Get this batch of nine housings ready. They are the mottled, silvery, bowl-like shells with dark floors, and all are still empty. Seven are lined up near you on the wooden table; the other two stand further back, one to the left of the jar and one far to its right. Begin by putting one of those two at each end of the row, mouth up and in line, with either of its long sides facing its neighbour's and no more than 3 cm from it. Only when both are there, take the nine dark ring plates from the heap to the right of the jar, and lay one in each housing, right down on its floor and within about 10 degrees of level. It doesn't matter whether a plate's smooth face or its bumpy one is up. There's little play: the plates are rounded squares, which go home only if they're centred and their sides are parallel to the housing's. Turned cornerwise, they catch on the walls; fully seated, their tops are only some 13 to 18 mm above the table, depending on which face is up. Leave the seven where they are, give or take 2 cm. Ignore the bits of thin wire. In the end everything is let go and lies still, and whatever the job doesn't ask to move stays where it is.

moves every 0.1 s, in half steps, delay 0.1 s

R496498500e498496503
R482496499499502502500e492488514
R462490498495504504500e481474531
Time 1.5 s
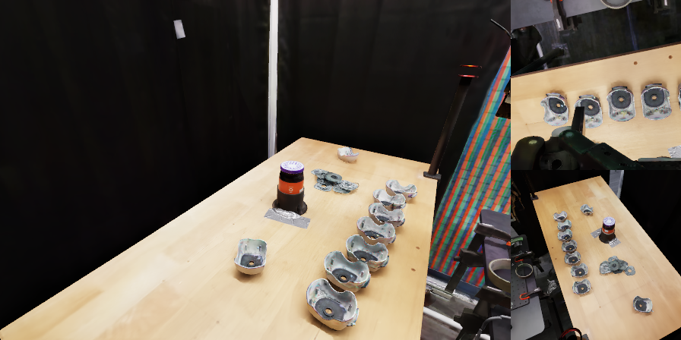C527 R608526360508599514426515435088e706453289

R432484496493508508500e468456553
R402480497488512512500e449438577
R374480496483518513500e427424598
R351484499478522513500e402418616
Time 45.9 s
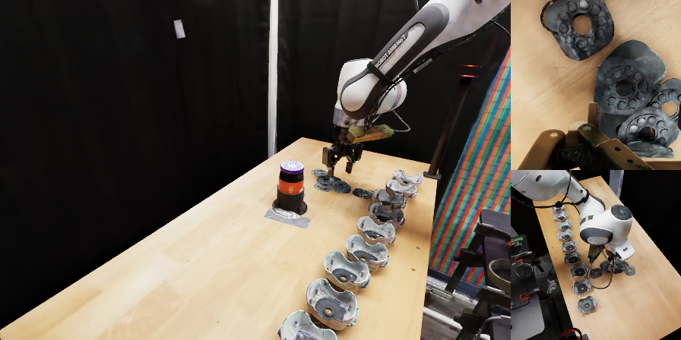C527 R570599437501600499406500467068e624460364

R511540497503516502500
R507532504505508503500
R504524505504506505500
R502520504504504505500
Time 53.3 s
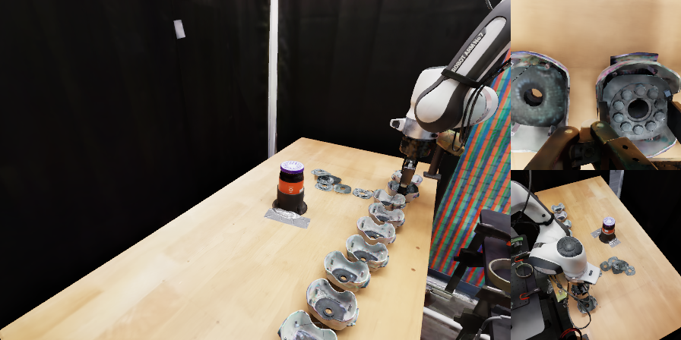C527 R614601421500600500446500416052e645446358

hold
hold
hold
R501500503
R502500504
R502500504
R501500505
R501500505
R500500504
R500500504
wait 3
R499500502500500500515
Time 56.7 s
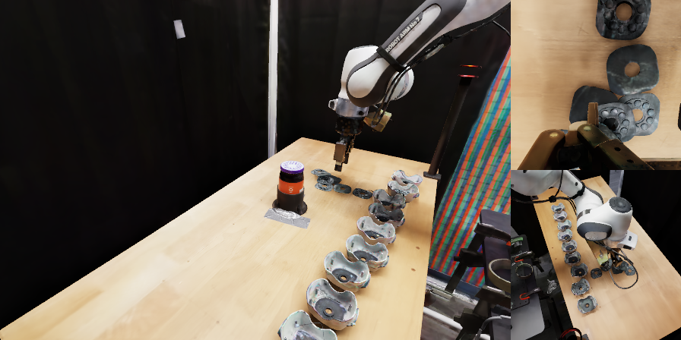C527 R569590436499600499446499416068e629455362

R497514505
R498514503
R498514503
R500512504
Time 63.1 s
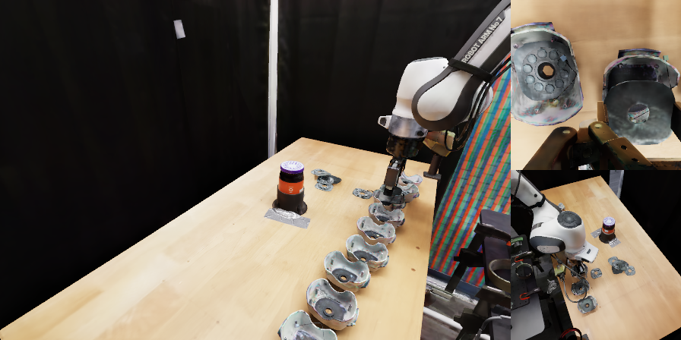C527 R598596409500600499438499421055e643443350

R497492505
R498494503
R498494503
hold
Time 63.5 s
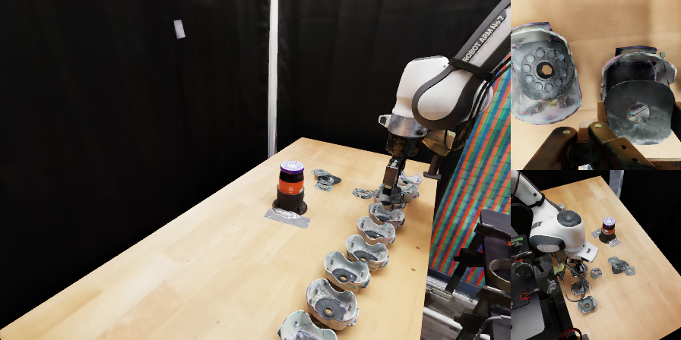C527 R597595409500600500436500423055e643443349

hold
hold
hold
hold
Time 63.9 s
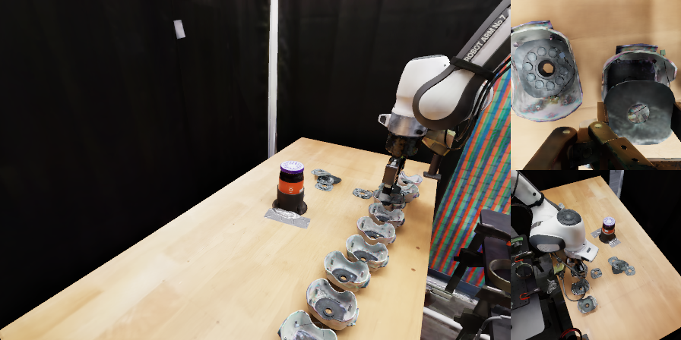C527 R597595409500600500436500423055e644443349

hold
R500514496
R500526493500502500490
R499532490
R498538492
R496536495
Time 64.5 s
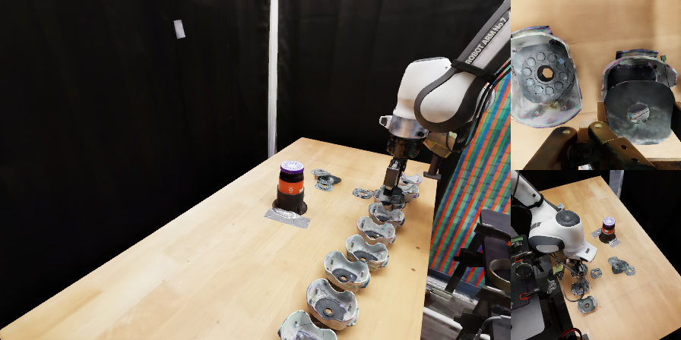C527 R598596408501600501436501423055e643443349

R493532496
R492526498
R492522498
R491518499
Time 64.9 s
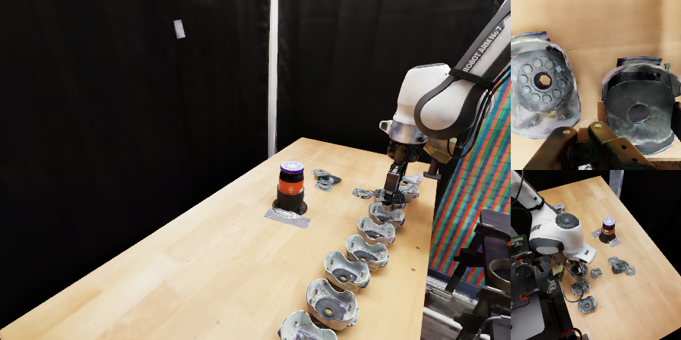C527 R598599408501600501436501423055e641444351

R491516499
R491514499
R491514499
R491514499
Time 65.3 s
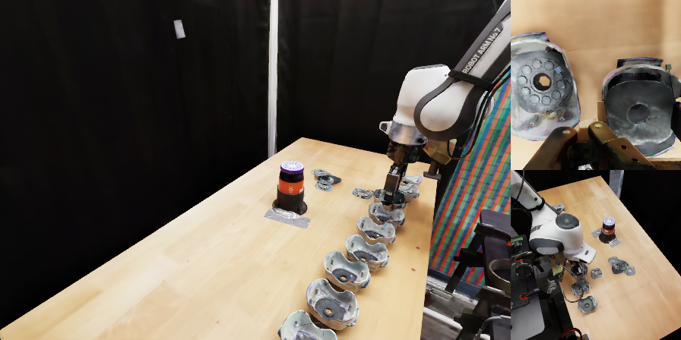C527 R598599408501600501436501423055e641444351

R493512500
R496510502
R497506505
R498500508
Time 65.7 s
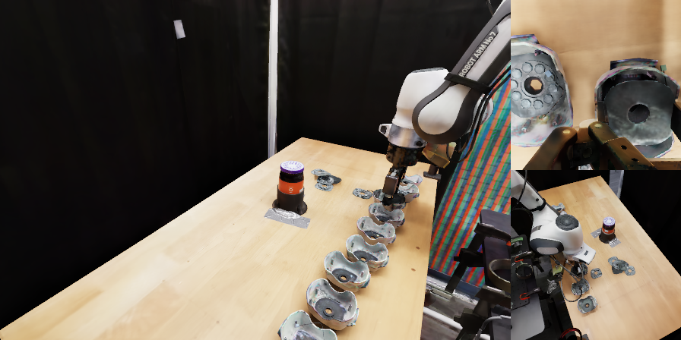C527 R598601407500600501435501424055e640445352

R498498508
R499498506
hold
hold
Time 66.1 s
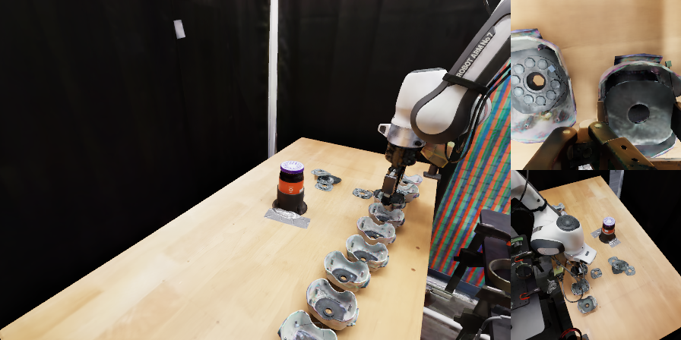C527 R597601408500600501435501424055e639445352

hold
hold
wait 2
R501498498498502499514
R501498498498502499513
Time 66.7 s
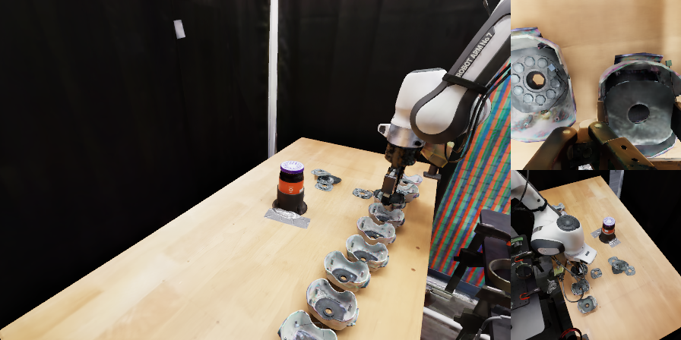C527 R597601408500600501436501424055e639445352

R501498498498502499513
R501498498498502499505
R501482498500496500500
R500466500500492500500
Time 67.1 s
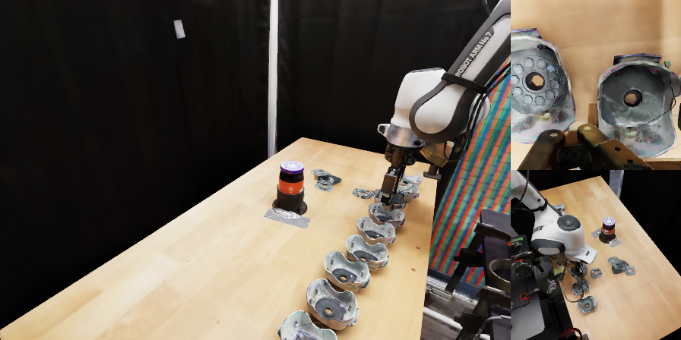C527 R597601408500600500435500424068e640445352

R487444522500470500500
R474424543500450500500
R458438573502434501500
R447460594502428501500
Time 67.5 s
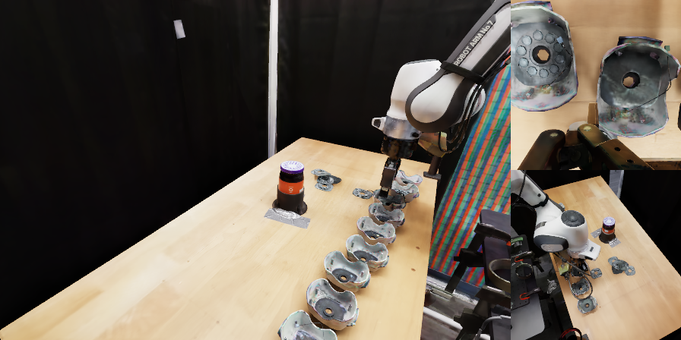C527 R594595411500600499447499415068e641445351

R449484593503432499500
R452506588502440497500
R461518568500454496500
R471520552500464496500
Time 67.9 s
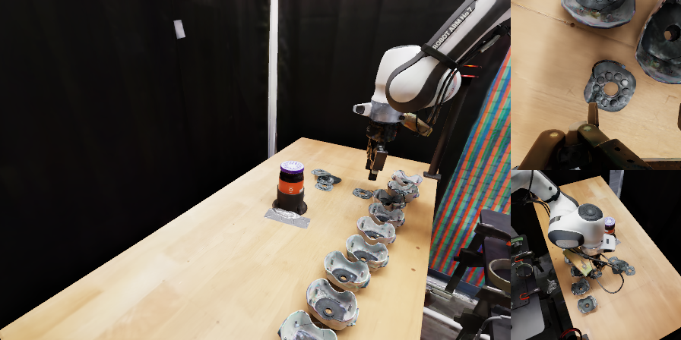C527 R586590423498600500477499403068e640446354

R482516534502478497500
R492510521502486497500
R498504511502492497500
R503502507502494497500
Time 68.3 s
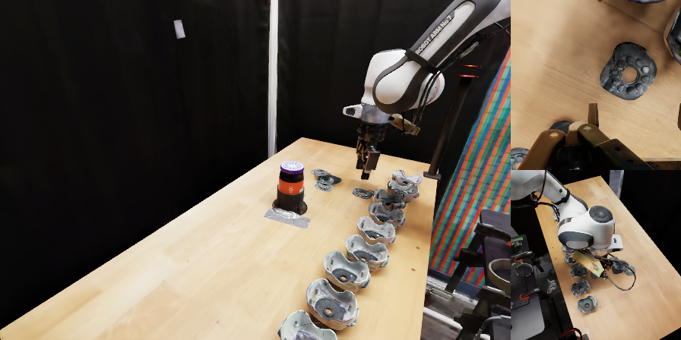C527 R583592428499600499487499401068e637449359

R503500507
R504500505
R502500504
hold
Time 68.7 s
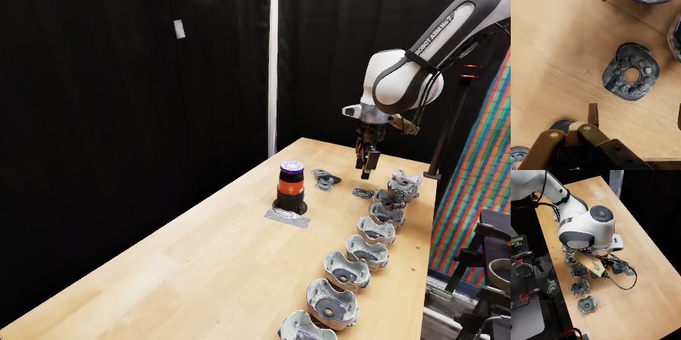C527 R583592428500600500489500401068e637450359

hold
hold
hold
R505518496500528500500
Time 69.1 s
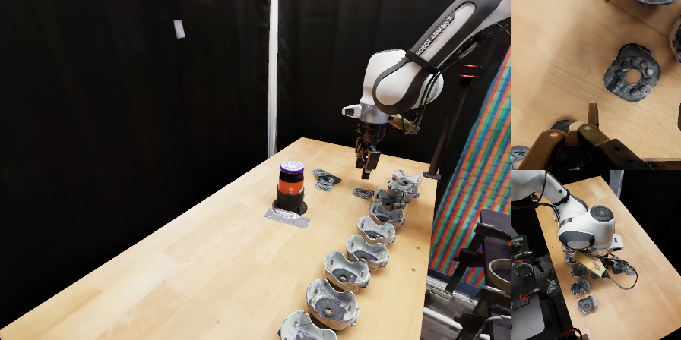C527 R584592429500600500490500401068e637450359

R509532494500554500500
R512554488500584500500
R515568486502604501500
R510570487503584502500
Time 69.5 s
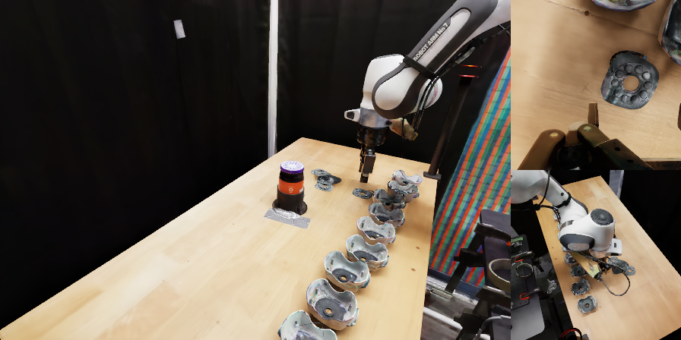C527 R585596428502600498463499407068e635451360

R507564488503558502500
R504550493505532503500
R504536498505518503500
R503522502505510503500
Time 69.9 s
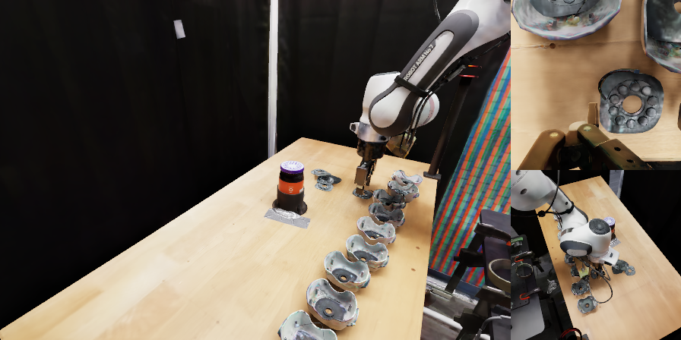C527 R586606426502600498439499421068e631455363

R502514501505508503500
R499508502505506503500
R499506502505506503500
R497504501505504503500
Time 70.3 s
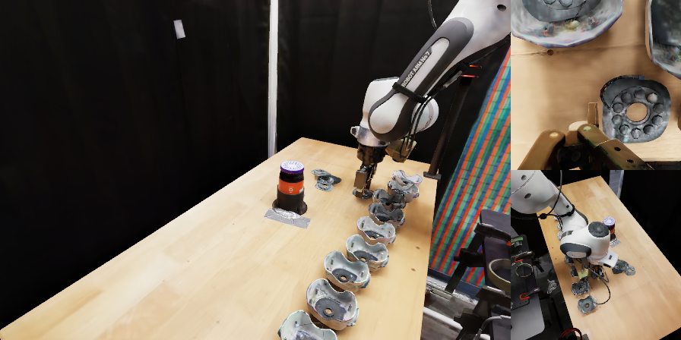C527 R587609426502600498437500422068e629457364

R497504501503504502500
R497502501503504502500
R497502501503504502500
R497500501503504502500
R497500501503504502500
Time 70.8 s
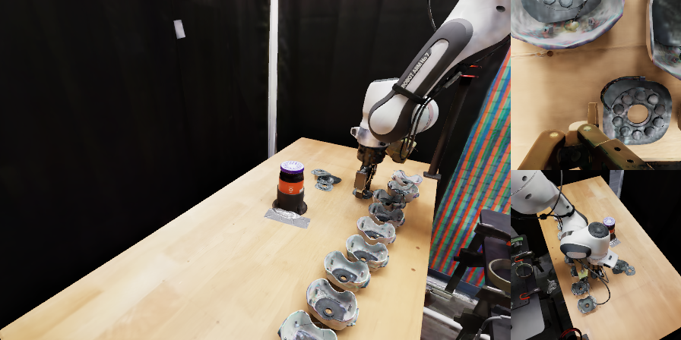C527 R587609426502600498437500422068e629457364

R499500502503504502500
hold
hold
R505500499
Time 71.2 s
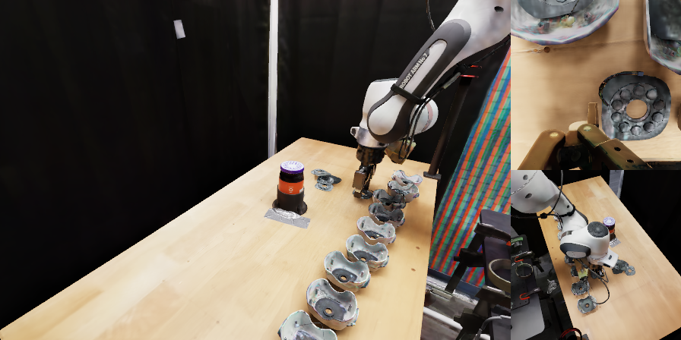C527 R586609426501600499436500423068e628457364

R505500496500500500472
R502500497500500500472
R502500497500500500474
R505498496500500500484
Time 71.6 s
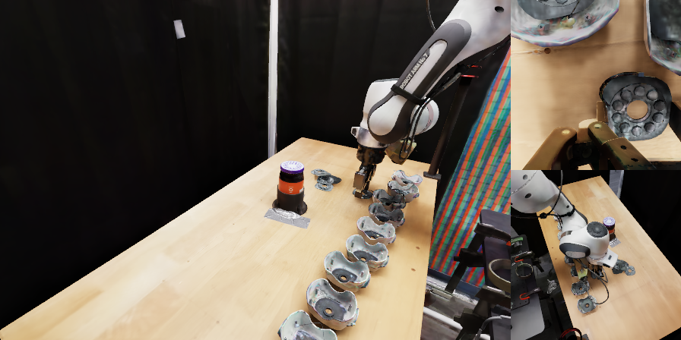C527 R586609426501600500436500423054e628457363

R505480496500500500487
R505462496500500500487
R505424491500500500487
R504390481
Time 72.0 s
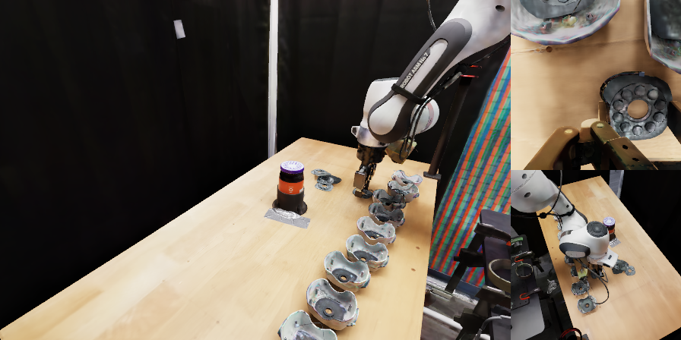C527 R586608427500600501436501423053e629456362

R507384427
R512390376
R516428334497500498490
R519462315
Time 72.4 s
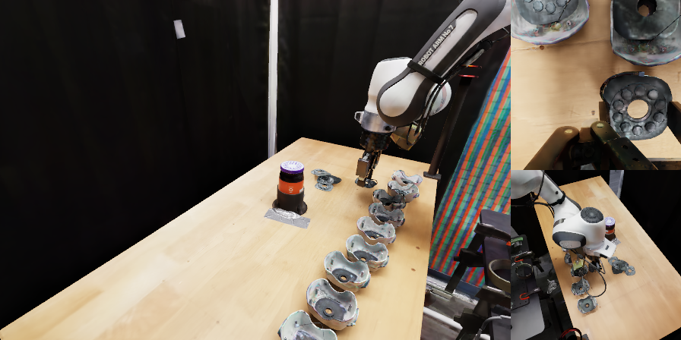C527 R584595419499600501435500424053e635448354

R521488335
R518504361
R516514404500500500490
R515520437
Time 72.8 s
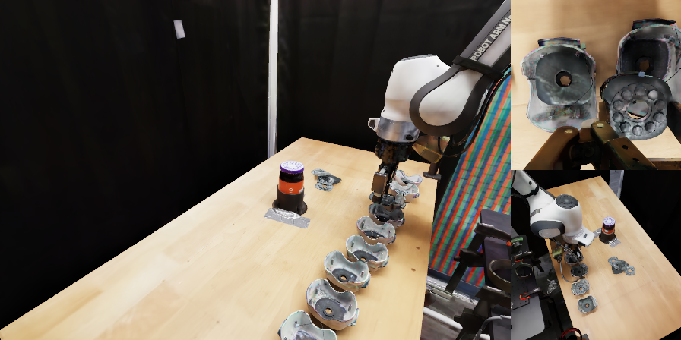C527 R585594395500600499435500424052e640443344

R512518465
R509518482
R503516490
R500514493
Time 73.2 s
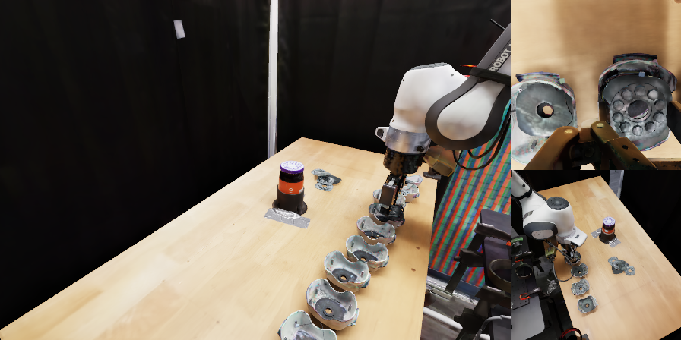C527 R587598389500600499435500424052e640442343

R499512495
R498510496
R497506498
R497504498
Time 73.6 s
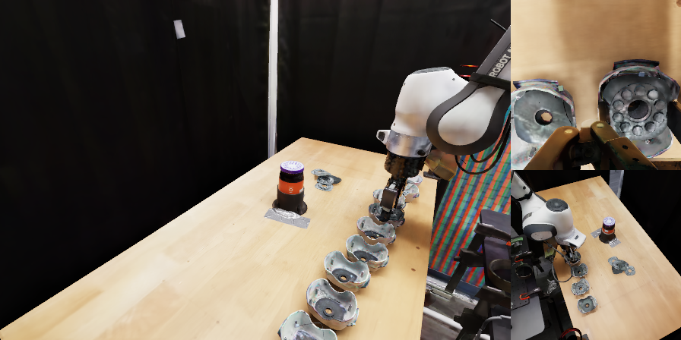C527 R588599388500600500434500425052e639443344

R497502498
R495500497
hold
hold
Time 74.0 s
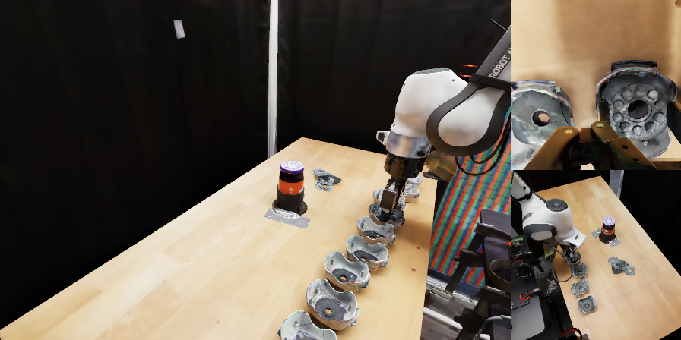C527 R588600388500600500435500424052e639443344

hold
R500500504
hold
hold
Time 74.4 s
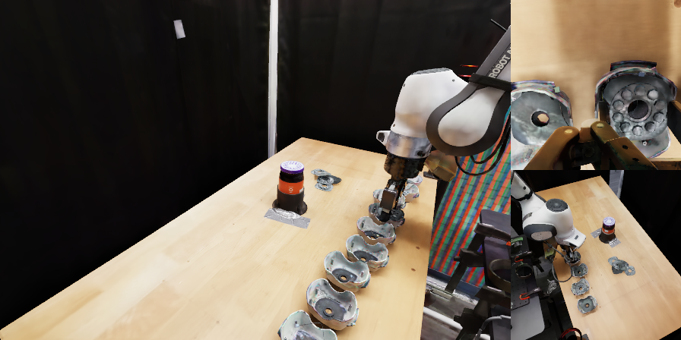C527 R587600388500600499434500424052e639443344

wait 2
R494502506
R492506509
R494506510
R495506509
R497504505
